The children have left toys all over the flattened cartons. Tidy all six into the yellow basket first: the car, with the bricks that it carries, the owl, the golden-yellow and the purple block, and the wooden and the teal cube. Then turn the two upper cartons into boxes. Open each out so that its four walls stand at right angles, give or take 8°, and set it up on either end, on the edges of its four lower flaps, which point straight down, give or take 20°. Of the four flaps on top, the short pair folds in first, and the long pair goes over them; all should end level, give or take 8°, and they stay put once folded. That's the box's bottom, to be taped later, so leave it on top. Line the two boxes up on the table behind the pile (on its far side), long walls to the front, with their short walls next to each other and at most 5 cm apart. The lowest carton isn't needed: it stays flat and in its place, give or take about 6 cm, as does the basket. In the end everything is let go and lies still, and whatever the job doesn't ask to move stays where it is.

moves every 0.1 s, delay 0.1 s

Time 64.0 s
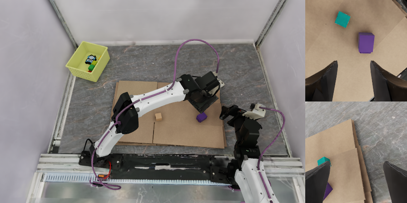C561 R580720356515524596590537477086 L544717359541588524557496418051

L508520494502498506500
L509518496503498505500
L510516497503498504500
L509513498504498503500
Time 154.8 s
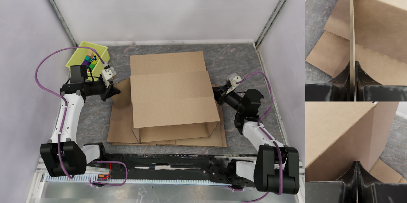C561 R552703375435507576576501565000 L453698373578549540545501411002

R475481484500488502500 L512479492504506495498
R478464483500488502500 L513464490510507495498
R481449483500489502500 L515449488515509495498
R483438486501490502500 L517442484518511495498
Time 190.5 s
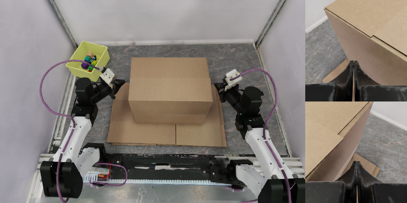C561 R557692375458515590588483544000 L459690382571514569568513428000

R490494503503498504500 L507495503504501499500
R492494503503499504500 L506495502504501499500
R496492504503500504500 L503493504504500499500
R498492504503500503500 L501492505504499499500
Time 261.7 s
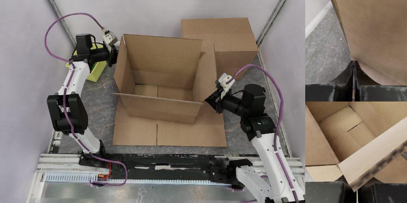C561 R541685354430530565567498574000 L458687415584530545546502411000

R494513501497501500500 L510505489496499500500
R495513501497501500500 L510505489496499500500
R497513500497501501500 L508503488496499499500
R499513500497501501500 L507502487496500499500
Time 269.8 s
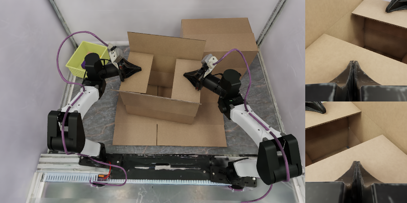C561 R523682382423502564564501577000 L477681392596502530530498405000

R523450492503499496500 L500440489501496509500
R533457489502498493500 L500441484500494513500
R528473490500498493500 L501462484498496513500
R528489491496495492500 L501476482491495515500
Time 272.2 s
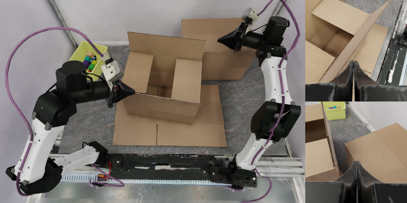C561 R559662410413508549550499587000 L476645339588531536537501407000

R464492518502495502500 L513538499500497499500
R455493511502495501500 L517535507502498497500
R454495504502497501500 L518527512505498495500
R458496498 L517525517506497494500
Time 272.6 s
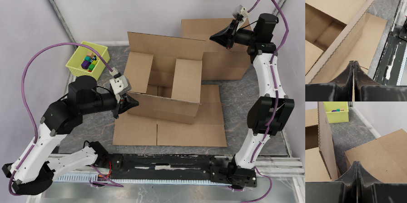C561 R551663415411507546546500589000 L479659337587535534537499407000

R470496497 L514514514506498494500
R482494494500501500500 L512499511505501495500
R492486491 L509483509505502495500
R496484488501501500500 L506482508505503497500
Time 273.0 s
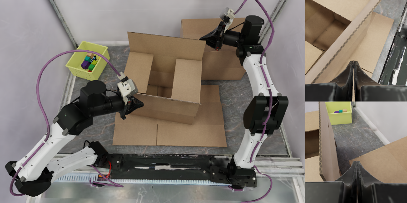C561 R541667416411507545545501589000 L482669341586535537540499408000

R495484484500500500500 L504483506504504498500
R493479474 L506475514505505498500
R491476465 L507468523506505497500
R490476464 L508469524505505497500
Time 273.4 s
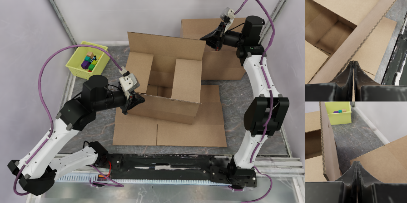C561 R541666415411508546546502589000 L483668345585535538541498409000

R488478462503499500500 L510476527506505497500
R487484462503499500500 L512479528507506496500
R488491463 L512476530509506495500
R488495464 L512483532509506495500
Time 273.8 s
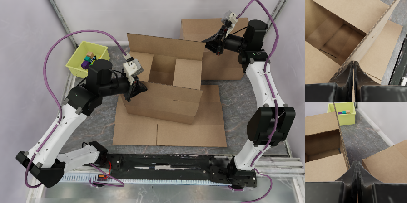C561 R539662405412507546547501588000 L486666358585537538542497409000

R488497463503498500500 L512494531508506496500
R488500464503498501500 L510501526507506497500
R487506464503498501500 L510509526507506497500
R487512465503498501500 L510518526507505498500
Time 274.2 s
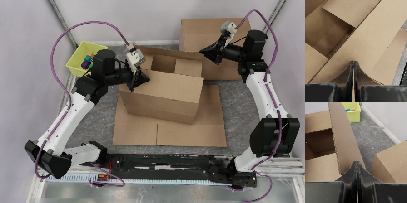C561 R538665395412507547547501588000 L488667368585535538542497409000

R489509472503499500500 L509517519506505498500
R490509478503499500500 L508516513505505498500
R492510482504499500500 L506512509506505498500
R493514484503499500500 L505511506506505498500
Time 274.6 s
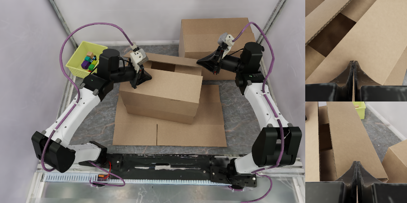C561 R536671388412507546547501588000 L490674375586535538541497409000

R493516486 L504513504505504498500
R494511491503499500500 L504512502504504498500
R494508492503499500500 L504510500504504498500
R495508495 L503505499505504498500
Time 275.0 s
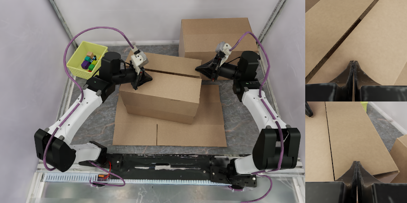C561 R535679385412507546547501588000 L490680377586534538541498409000

R494508496501498500500 L503504498505504498500
R495509497 L502503497504504499500
R495510498499498500500 L502502496504504499500
R495511498 L501503494503503500500
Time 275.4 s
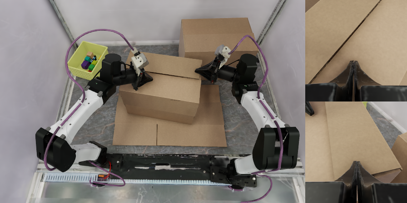C561 R535681385412507547547500588000 L490681377587532538540500408000

R495511498 L501504494503503500500
R502487496501501498500 L497490493501502500500
R509462494503503496500 L493475493
R510453489502507493500 L486464495501500501500
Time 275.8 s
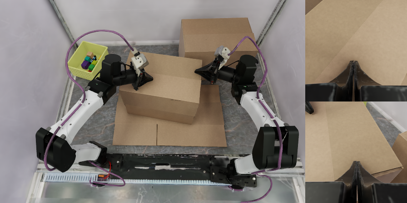C561 R535682385412507547547500588000 L490681378587531538540501408000

R509447485503511491500 L481453497503499500500
R511462483503515489500 L473463502506498498500
R513483485500518488500 L465478503508497498500
R511498491497516489500 L467489502508498498500
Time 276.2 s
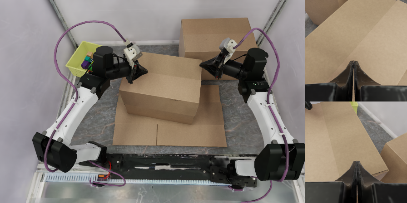C561 R538667382418510556556492583000 L484671381584529545546502411000

R510509493495516489500 L468494502510499498500
R512512494496517488500 L469498503510500498500
R512509492497516489500 L472498505511500498500
R513505491499517488500 L469495508512500498500
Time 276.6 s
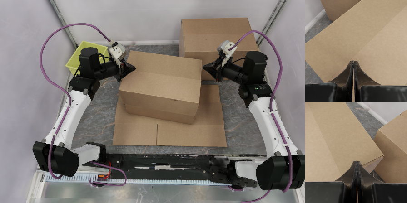C561 R541670381428519567566491574000 L473671385581526552553505415000

R515505491500517488500 L470493508514500498500
R514507492499516488500 L472492507514501498500
R515509492499517488500 L473498508512500497500
R516510493499517488500 L475502509509501496500
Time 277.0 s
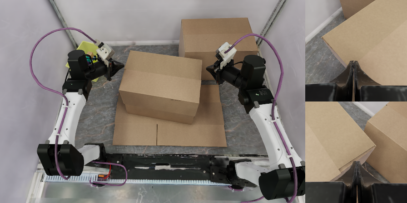C561 R545669379443525578577483562000 L458672391576520561561509421000

R516510493499517488500 L476505510507500496500
R518511494501519488500 L481515509506501496500
R520512496504522487500 L487525506506502497500
R517524496504518489500 L496532501505504498500
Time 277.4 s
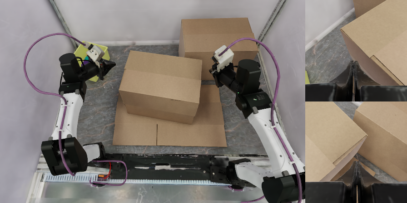C561 R548672378459531586584476549000 L449677395574515566565511425000

R514528499504514492500 L501529499505504499500
R511522502505509495500 L504518498506504500500
R502512502506504497500 L511511495506506500500
R494502501507500499500 L516507494505508500500
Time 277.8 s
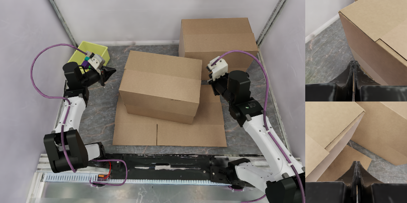C561 R552685376473536589587470539000 L447687396574513566565511425000

R490498500507497499500 L520507492503509499500
R491496499506497500500 L521507492502509499500
R491496499505497500500 L517505493502507500500
R490496499504497500500 L514503494501506500500
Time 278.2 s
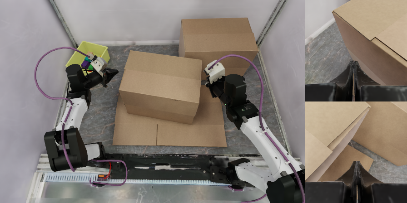C561 R550688376473535590587469539000 L450690395576512564562513423000

R489496498503497501500 L511502495501504500500
R489497499502497501500 L511502495501504500500
R489499499 L511503496501503500500
R489501499500497501500 L510504496
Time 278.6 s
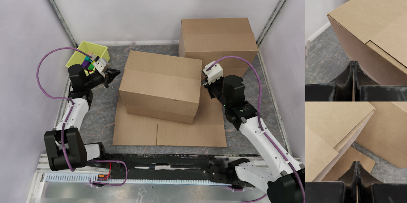C561 R548689376471534589586469540000 L452690395577511562561514422000

R491501499 L508504497
R494501500 L506503497
R494500500 L505502497
R495499499 L505503497
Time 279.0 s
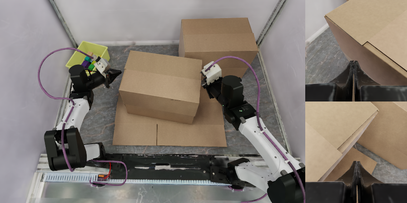C561 R547689376470534589586469541000 L453690395578511562560515421000

R495499499 L505503497
R495499499 L504502497
R496499500 L503501498
R497499500
hold
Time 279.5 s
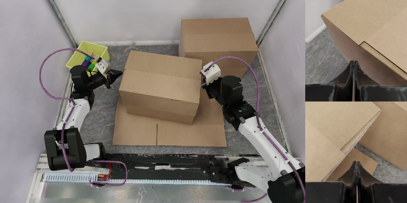C561 R546689376469534589586470542000 L454691394579511561559514421000

hold
hold
hold
hold
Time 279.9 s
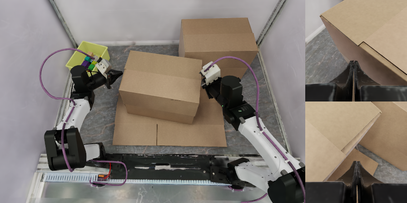C561 R546689376468534589586470542000 L455691394579511561559514421000

hold
R497500499 L503499499500501500500
R494500498500498500500 L506499497500503500500
R491500497 L508499497500503500500
R491500496500497500500 L509499496500504500500
R488500495500496500500 L509499495500505500500
R486500494500494501500 L510498493500506500500
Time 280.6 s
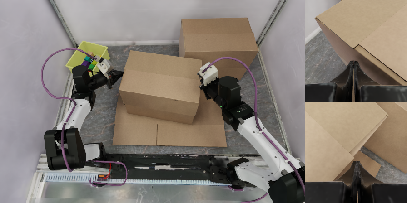C561 R543689375465534588584470545000 L457691393580511559557514419000

R483500493500492502500 L511498491499507499500
R481500492499490503500 L513498488499509499500
R476499489499488504500 L514497486499510498500
R471499487498485505500 L517497483498512498500
R466499485498483506500 L521497480498514497500
R461499483497481507500 L524496478498517497500
R462499483497481507500 L523496478498516497500
R462499483497481507500 L523496478498516497500
R462497483498481507500 L523494478498516497500
R462495483498481507500 L523492478498516497500
R462489483497481507500 L523487478498516497500
R462484483497481507500 L523482478498516497500
R462476483498481507500 L523474478498516497500
